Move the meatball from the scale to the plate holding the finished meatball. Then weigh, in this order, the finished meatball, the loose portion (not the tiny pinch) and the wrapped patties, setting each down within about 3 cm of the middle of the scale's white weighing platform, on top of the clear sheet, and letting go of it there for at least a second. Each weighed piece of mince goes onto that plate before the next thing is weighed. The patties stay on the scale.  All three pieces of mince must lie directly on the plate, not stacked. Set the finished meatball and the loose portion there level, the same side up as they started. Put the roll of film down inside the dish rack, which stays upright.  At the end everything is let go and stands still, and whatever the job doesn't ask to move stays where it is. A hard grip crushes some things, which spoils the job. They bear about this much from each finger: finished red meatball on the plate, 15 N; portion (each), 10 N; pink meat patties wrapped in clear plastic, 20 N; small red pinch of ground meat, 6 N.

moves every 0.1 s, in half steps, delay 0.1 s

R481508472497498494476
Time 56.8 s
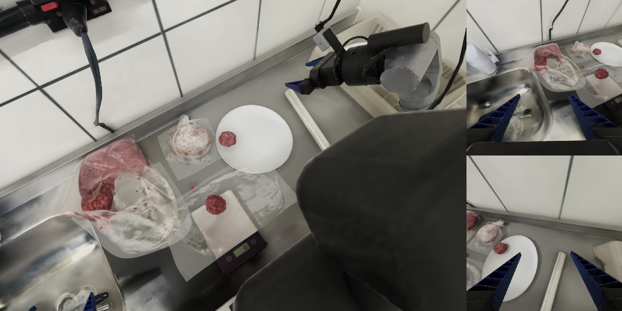C565 R546641380439560552567504574104e620640315 L419638239484556581598499521103e483599145

R459516445492496489476
R436520420492492485487
R429526407490490481500e488448554
R424526398489488478500e475436566
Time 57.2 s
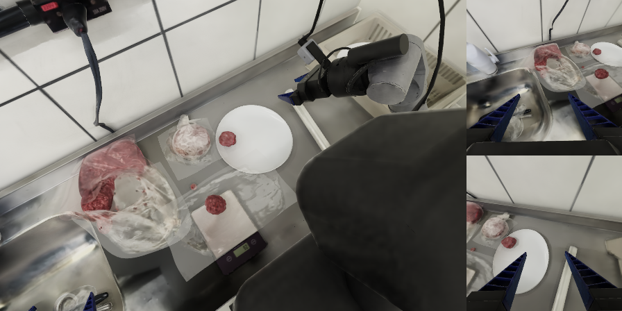C565 R537645367444569546566504575080e616638320 L419638239484556581598499521103e483599145

R428530400490488477500
R424526398490488479500
R423526397490490481500e393460555
R422526399490488479500e396436552
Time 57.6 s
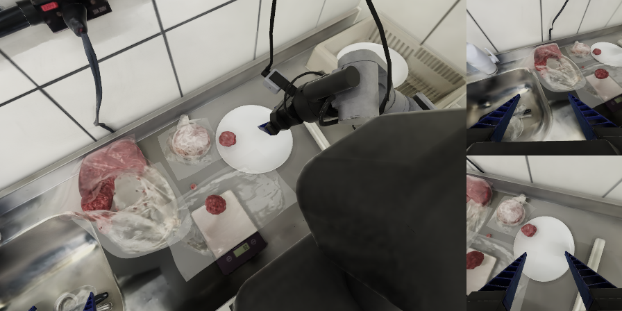C565 R521651346453581536562502579080e602629332 L419638239484556581598499521103e483599145

R429530402490488477500
R429530402489490478500
R427528402489492478500e375454503
R428528404489492478500e374460487
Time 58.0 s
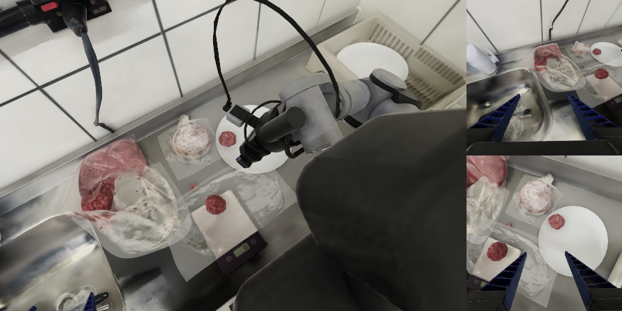C565 R506657325464590525557500582080e578619338 L419638239484556581598499521103e483599145

R427528406489490478500
R432528409488492480500
R437526413490494481500
R451520434492496485500e428464465
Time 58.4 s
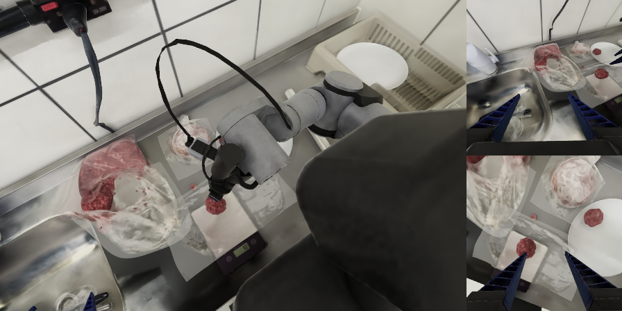C565 R491663305476596514551500586080e554614332 L419638239484556581598499521103e483599145

R464516452494498490500e451456477
R480506483
R497502494
hold
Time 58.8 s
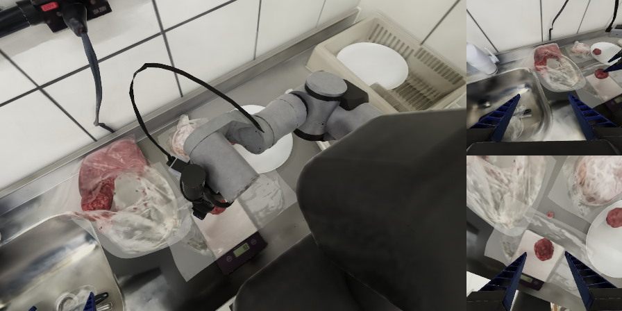C565 R485666296481598510550500587080e544609327 L419638239484556581598499521103e483599145

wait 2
R510524489501500498490
R518548478501500498490
R514552482498498499494
R505544494e507486508
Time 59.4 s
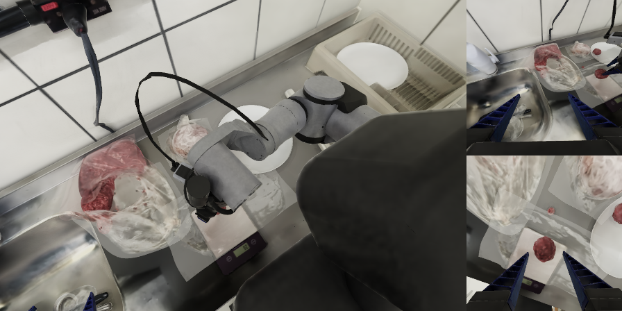C565 R487672294482598511550500586071e545611327 L419638239484556581598499521103e483599145

R501538498e503474511
R501534507
R500520504
R501506503
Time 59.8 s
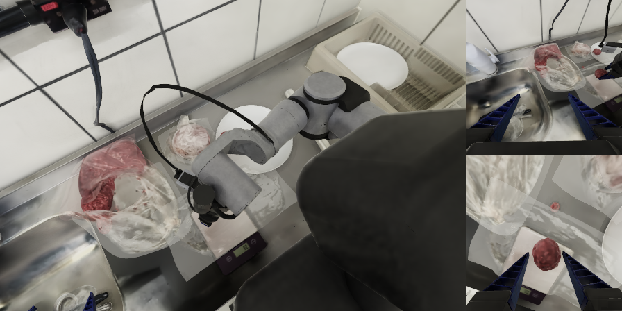C565 R487679293482598510550500587071e545610328 L419638239484556581598499521103e483599145

hold
hold
R500502500500500500495
R500502500500500500495
R500502500500500500495
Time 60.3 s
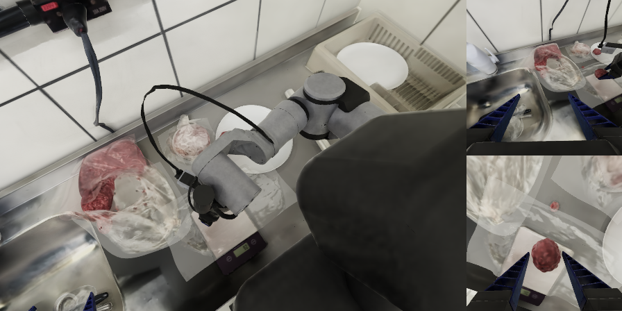C565 R487679293482598510550500587068e546610328 L419638239484556581598499521103e483599145

R500502500500500500495e499486502
R500502500500500500495e497486501
R500498504503500499495
R499500502500500500495
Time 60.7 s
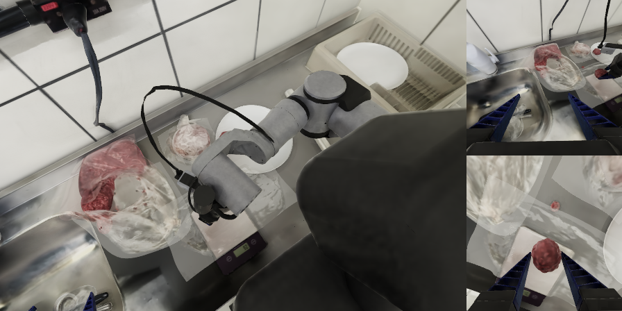C565 R487680293482598510550500587061e545609328 L419638239484556581598499521103e483599145

R498500499500500500495
R498500499500500500495
R500500500500500500495
R501500498500500500495
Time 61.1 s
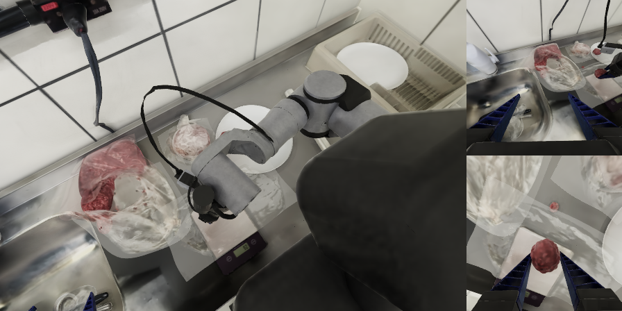C565 R487680294482598511550500587055e545609328 L419638239484556581598499521103e483599145

R501500498500500500495
hold
R501500498500500500508
hold
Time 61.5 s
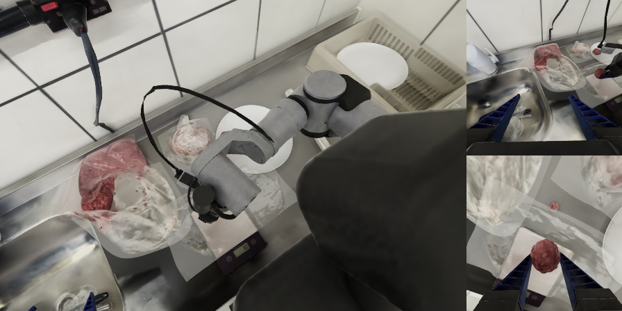C565 R487680294482598511550500587053e545609328 L419638239484556581598499521103e483599145

R505468507
R509438514500502500500
R521428547501518503500
R541436573501532503500e553444541
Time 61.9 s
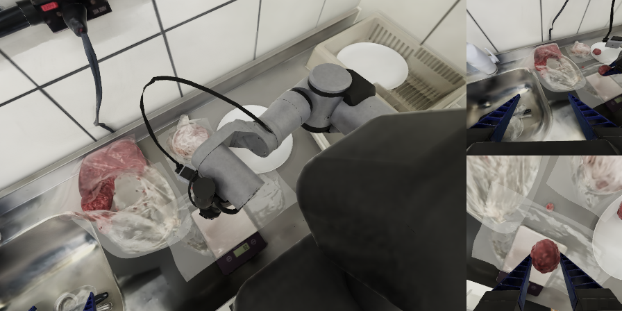C565 R489672296483598511552500585053e548605330 L419638239484556581598499521103e483599145

R553464593502536501500e575452546
R559488600502534501500
R567504602500536500500
R565504601500536500500
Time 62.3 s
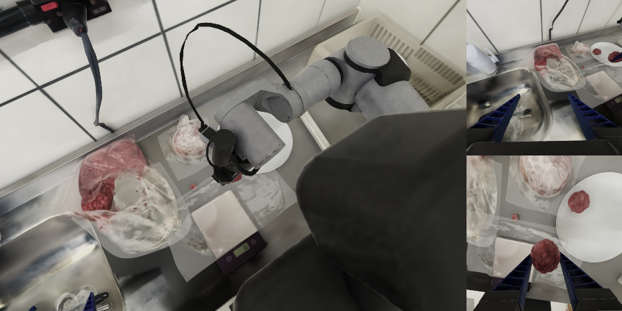C565 R501666316486598516572500569053e562597339 L419638239484556581598499521103e483599145

R558502593500532500500
R554502587500532500500e572484513
R543502569500524500500e554482508
R534502556500518500500
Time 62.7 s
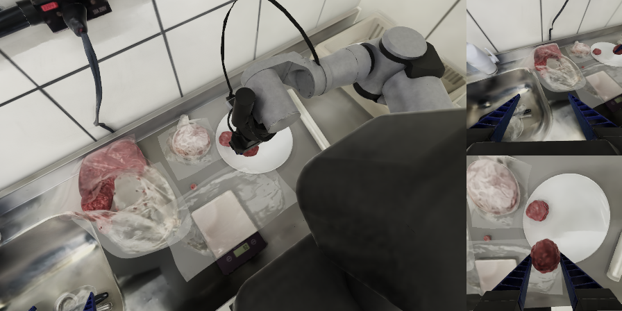C565 R513666334490598518586500551053e578596343 L419638239484556581598499521103e483599145

R518502527500510500500
R506502510
hold
hold
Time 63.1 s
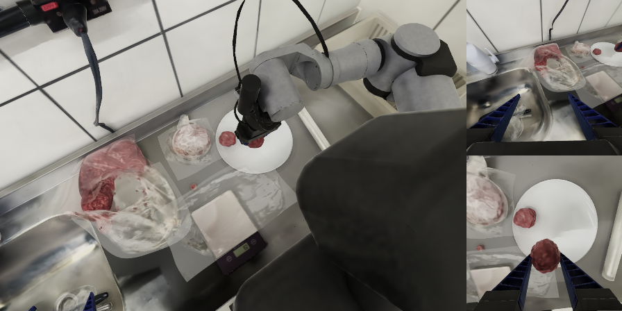C565 R516666339491598519589500545053e582595343 L419638239484556581598499521103e483599145

R500530491
R499560479500498500500
R502568479
R502558492
R503544499
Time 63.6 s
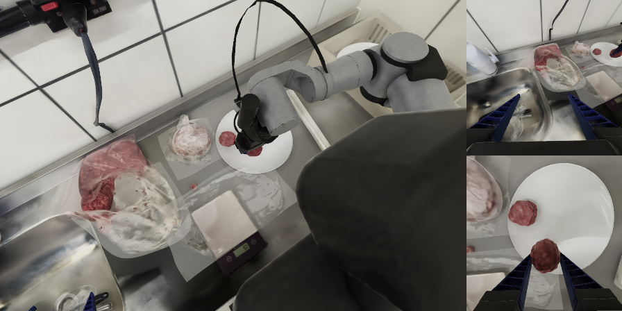C565 R515677336490598519589500546053e582600343 L419638239484556581598499521103e483599145

R503534499
R500518500
R502508501
hold
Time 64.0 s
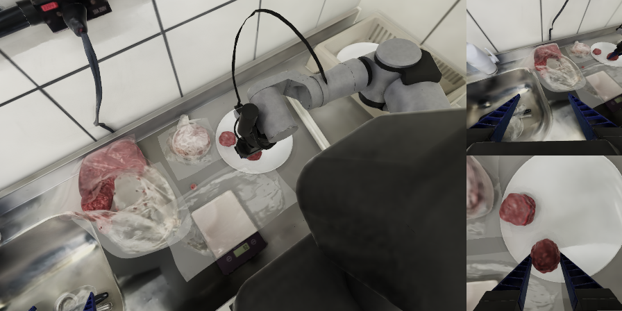C565 R516682336491598519589500546053e581603343 L419638239484556581598499521103e483599145

hold
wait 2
R499500502500500500518
R499502502500500500518
R500500500500500500510
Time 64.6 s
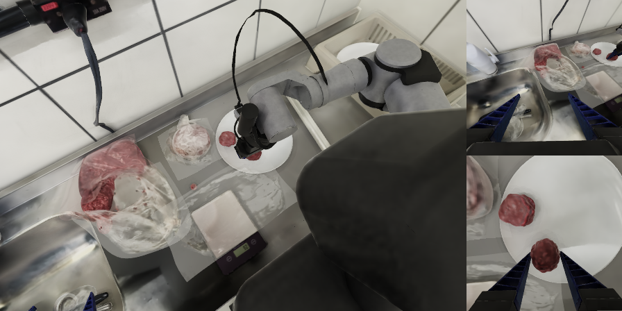C565 R516682336491598519589500546065e582603343 L419638239484556581598499521103e483599145

hold
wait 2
R495474502500494500508
R490448506500490500508
R479444514501472503505
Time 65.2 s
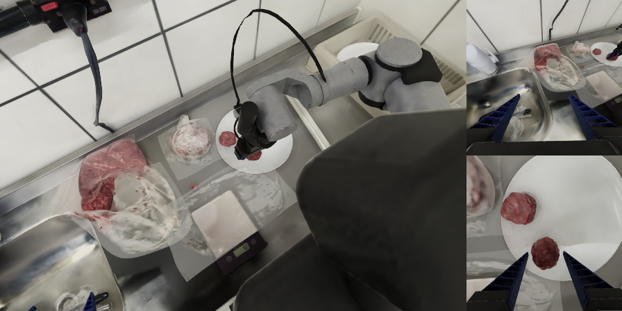C565 R516680336491598518587499549075e581602343 L419638239484556581598499521103e483599145

R477456518499456502500
R474468520500452500500
R468472522502452501500
R467482521499452502500
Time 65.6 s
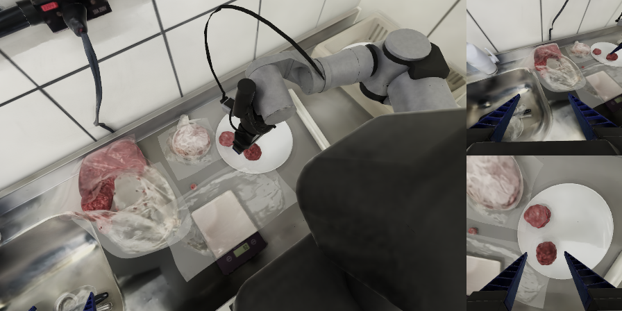C565 R511672339486598514566499575078e581598343 L419638239484556581598499521103e483599145

R464488522499452502500e485510499
R463494524499452502500e481514497
R464498522499452502500
R464500522499452502500
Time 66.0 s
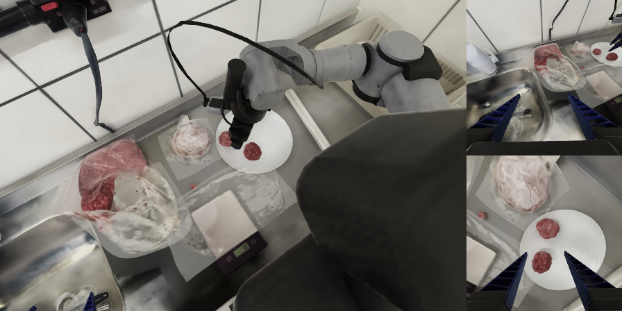C565 R504670344481598507532499595078e577598343 L419638239484556581598499521103e483599145

R462502521499452502500
R466508523500460500500
R469514520500466500500
R483510511499482502500
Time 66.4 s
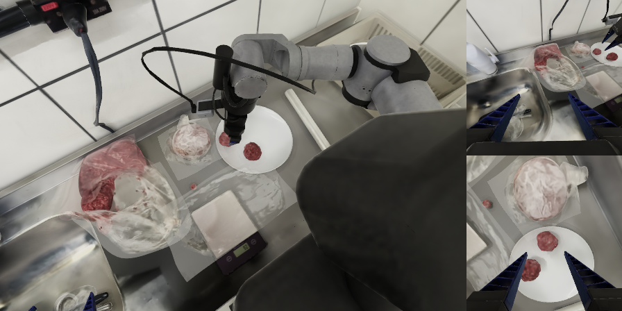C565 R497672348480598500498500600078e572600342 L419638239484556581598499521103e483599145

R495502504
hold
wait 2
R499520502500500500495
R499540502500500500495
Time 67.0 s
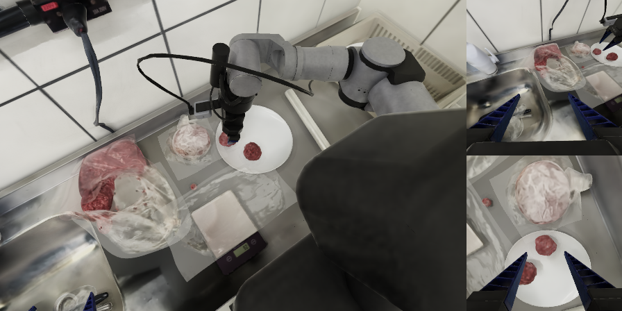C565 R495673349479598499493500600077e570601341 L419638239484556581598499521103e483599145

R503544499499500497495
R503536499
R500532500
R500532500
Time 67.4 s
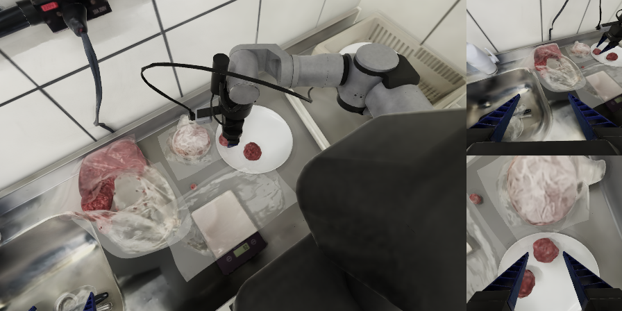C565 R496680349480598498493500600072e570604341 L419638239484556581598499521103e483599145

R500518500
R500506500
hold
hold
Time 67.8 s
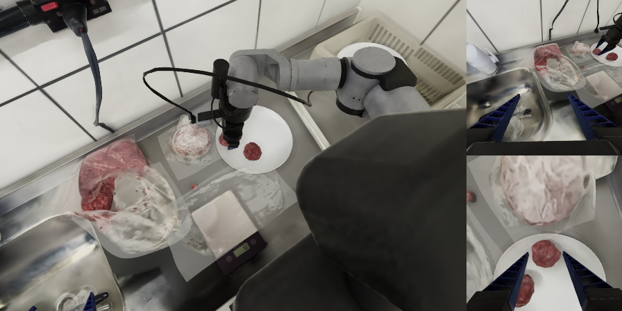C565 R496683349480598498493500600072e570606340 L419638239484556581598499521103e483599145

R500502500500500500495
R500502500500500500495
R500502500500500500495
R500502500502500501495
R500502500500500500495
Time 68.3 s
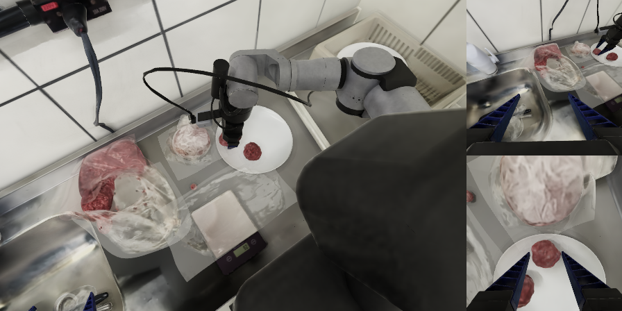C565 R496684349480598499493500600066e570606340 L419638239484556581598499521103e483599145

R501500498500500500495
R502498501500502500495
R500498500500500500495
R500500500500500500495
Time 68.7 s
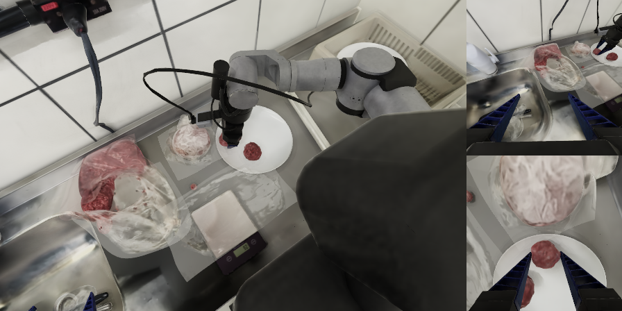C565 R496684349480598499493500600059e570606340 L419638239484556581598499521103e483599145

R500500500500500500495
R500500500500500500495
R500500500500500500495
R500500500500500500495
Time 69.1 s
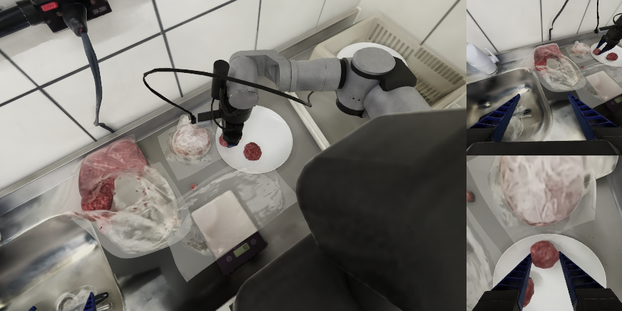C565 R496684349480598499493500600054e570606340 L419638239484556581598499521103e483599145

R500500500500500500495
R500500500500500500495
R500500500500500500508
hold
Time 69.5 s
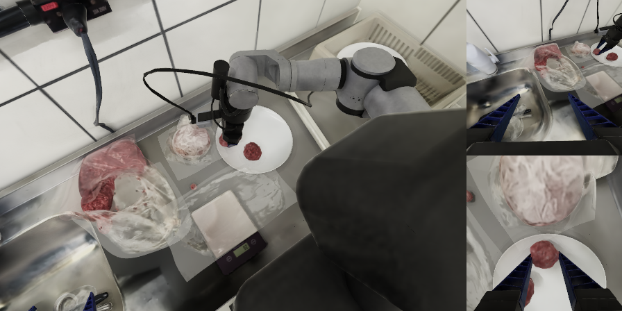C565 R496684349480598499493500600052e570606341 L419638239484556581598499521103e483599145

R499466497
R499434493
R492410467501496503500
R493408440501494503500
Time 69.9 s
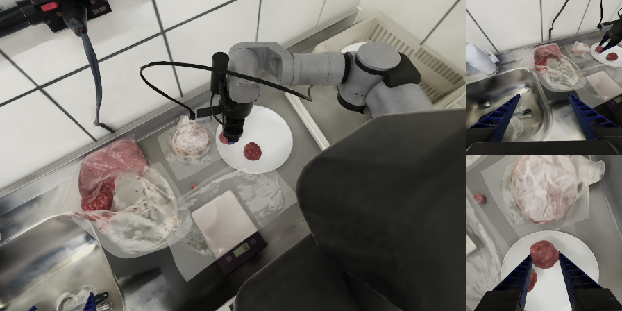C565 R496676347480598498494501600052e570602341 L419638239484556581598499521103e483599145

R490440407501490503500
R491474387502490501500
R493494375500488500500
R492496376502488501500e462514487
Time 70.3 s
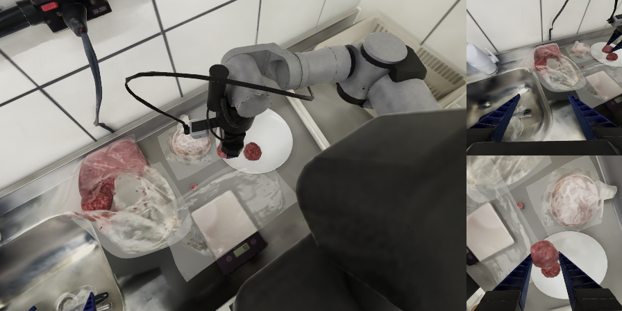C565 R495666327480598497489501599052e568598341 L419638239484556581598499521103e483599145

R495498378502488501500e453514482
R493498375499488502500
R493502379500488500500
R493508379500488500500
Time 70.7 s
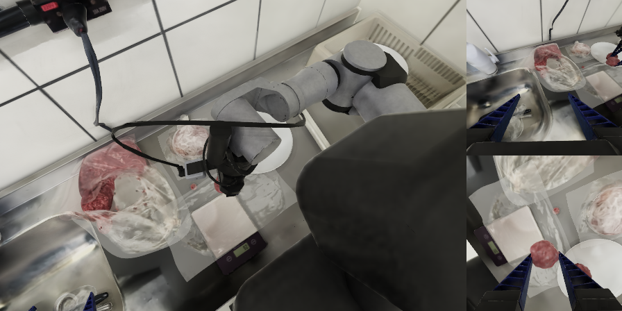C565 R493666301480598496483501599052e558600337 L419638239484556581598499521103e483599145

R495534405502490501500
R497558431502492501500
R502560461
R503550481
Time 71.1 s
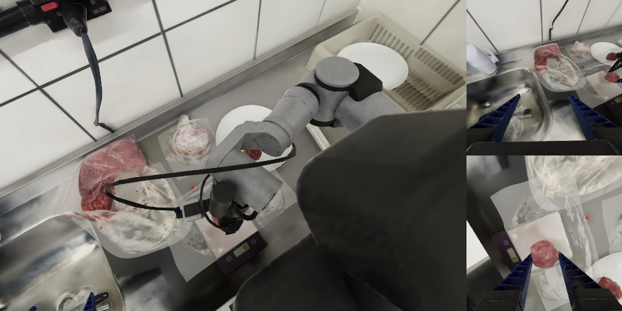C565 R492673284479598495477500597052e548604331 L419638239484556581598499521103e483599145

R501538494
R501530494
R499516497
R499506497
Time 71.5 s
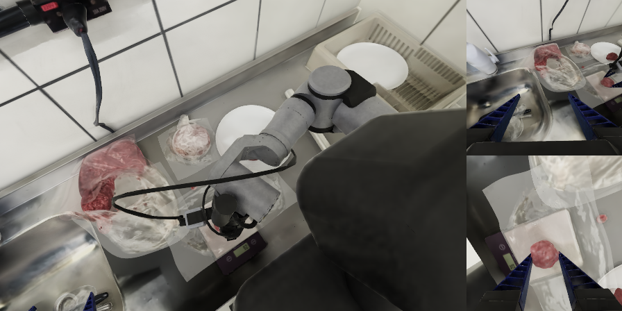C565 R493680282480598495477500597052e548608330 L419638239484556581598499521103e483599145

hold
hold
R498502499500500500519
R498502499500500500519
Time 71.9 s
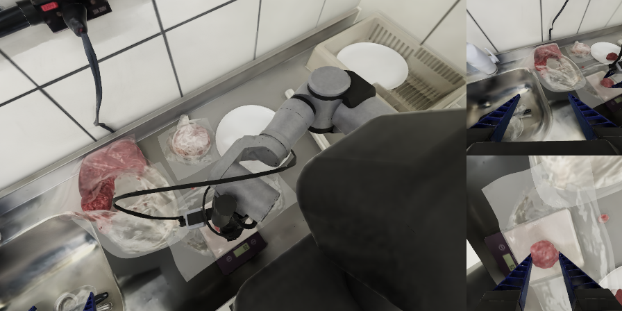C565 R493681282480598495477500597056e548608330 L419638239484556581598499521103e483599145

R498502499500500500511
hold
hold
hold
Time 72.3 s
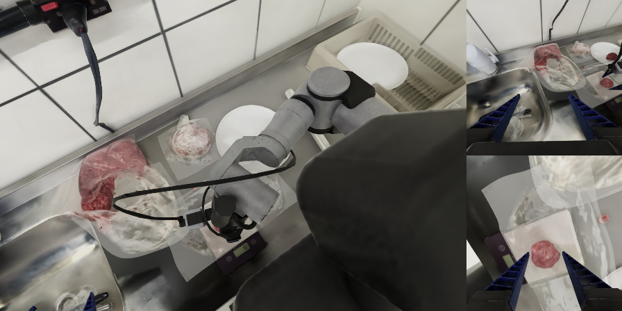C565 R492681282480598495477500597070e548608330 L419638239484556581598499521103e483599145

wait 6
R500498500500500500495
R500498500500500500495
R500498500500500500495
R500498500500500500495
R500498500500500500495
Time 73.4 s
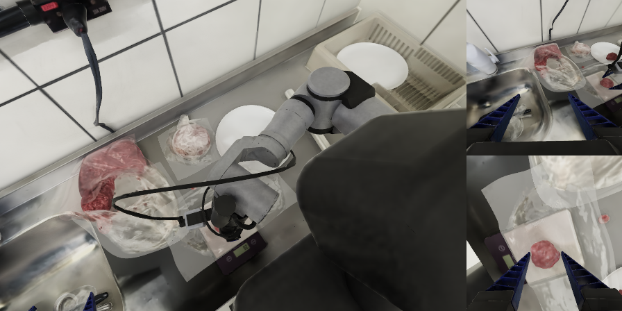C565 R492681282480598495477500597064e548608330 L419638239484556581598499521103e483599145

R500498500500500500495
R500498500500500500495
R500500500500500500495
R500500500500500500495
